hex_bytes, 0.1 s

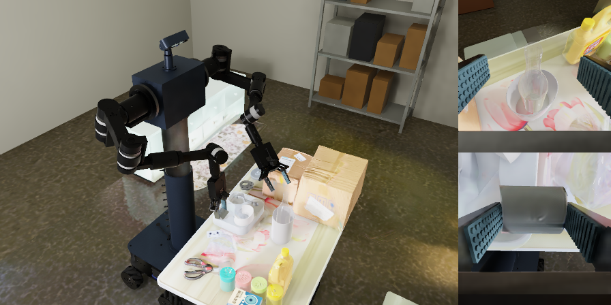R -39 1306 1407, 10 99 -7, -46 -1 -89, 59. L 229 1126 1376, 44 62 -65, -83 1 -56, 83. Camera 1400, 0 56 83, 100 0 0

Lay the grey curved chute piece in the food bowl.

7EF7F17F28028038255B7800800800800800800000
